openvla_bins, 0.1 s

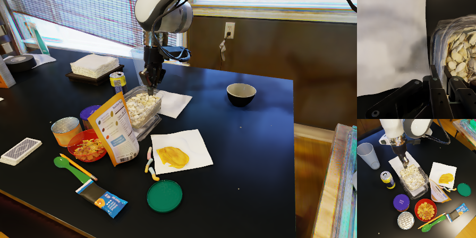R -101 -102 784, -11 91 39, -50 29 -81, 9. Camera 463, -3 -81 -59

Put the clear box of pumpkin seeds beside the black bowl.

128 128 128 128 128 128 0
